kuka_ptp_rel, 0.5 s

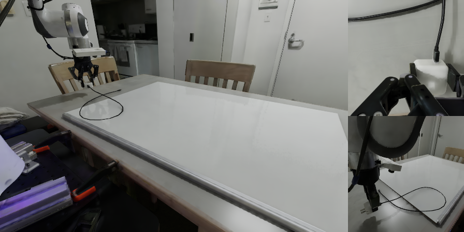R joints 23 41 22 -104 -21 139 -28, 457 450 56, -2 0 -100, -99 11 2, 45. Camera 37 -432 297, 71 55 -44, 61 -80 -1

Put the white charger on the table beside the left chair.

PTP_REL {A1 -0.35, A2 0.18, A3 0.31, A4 0.21, A5 -0.38, A6 -0.33, A7 0.24}
GRIP(5.8)
